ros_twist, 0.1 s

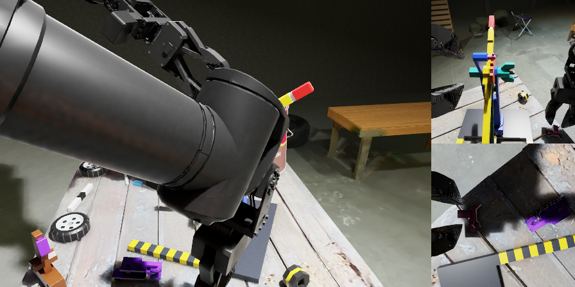R 481 -238 34, -11 11 -99, 65 76 1, 30. L 541 1 300, 65 -43 -63, -56 30 -77, 39. Camera 424 -588 467, 16 90 -41, 99 -17 0

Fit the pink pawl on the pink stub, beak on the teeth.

right_twist: {linear: {x: -0.003, y: 0.000, z: -0.005}, angular: {x: 0.00, y: 0.00, z: 0.00}}
right_gripper: {position: 0.031}
left_twist: {linear: {x: 0.000, y: 0.000, z: 0.000}, angular: {x: 0.00, y: 0.00, z: 0.00}}
left_gripper: {position: 0.039}
